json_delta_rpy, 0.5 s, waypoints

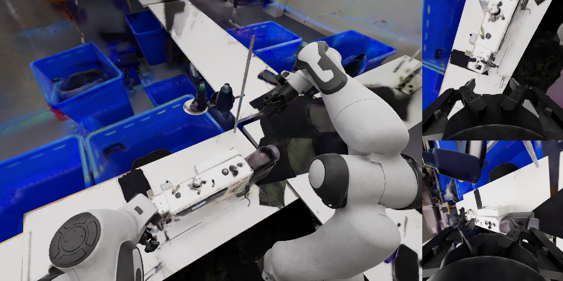R 539 -477 429, 9 68 -73, -14 -71 -69, 85. L 328 149 396, 19 -4 -98, -90 -41 -16, 85. Camera 149 0 1004, 52 -27 -81, -46 -89 0

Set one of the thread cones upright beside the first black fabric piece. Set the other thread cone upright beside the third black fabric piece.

{"right": {"position": {"x": 78.6, "y": 74.1, "z": 81.3}, "rotation": {"roll": -26.6, "pitch": -24.9, "yaw": 16.5}}, "left": {"position": {"x": 127.1, "y": -140.7, "z": 80.7}, "rotation": {"roll": -20.7, "pitch": -8.9, "yaw": 13.7}, "grip": 0.99}}
